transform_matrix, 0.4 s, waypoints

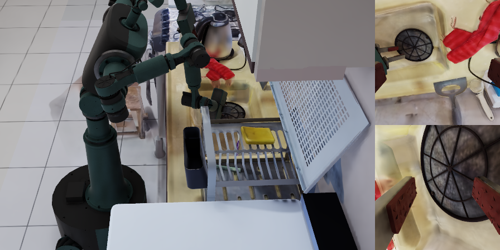R 625 -36 -26, 38 67 -64, -31 -56 -77, 47. L 503 139 228, 30 -5 -95, 19 98 1, 86. Base. Head 20 49. Camera 371 -1679 1270, 4 76 -64, 100 -6 0
right matrix: 0.874 -0.307 0.376 0.625 -0.486 -0.565 0.667 -0.036 0.007 -0.766 -0.643 -0.026; gripper: 0.047
left matrix: -0.935 0.186 0.303 0.503 0.181 0.982 -0.046 0.139 -0.306 0.012 -0.952 0.228; gripper: 0.086
base: 0.000 0.000 0.000
head: 0.351 0.850

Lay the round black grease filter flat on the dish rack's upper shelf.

right matrix: 0.874 -0.307 0.376 0.626 -0.486 -0.565 0.667 -0.035 0.007 -0.766 -0.643 -0.029; gripper: 0.045
left matrix: -0.935 0.185 0.302 0.503 0.178 0.983 -0.050 0.139 -0.305 0.007 -0.952 0.228
head: 0.346 0.848
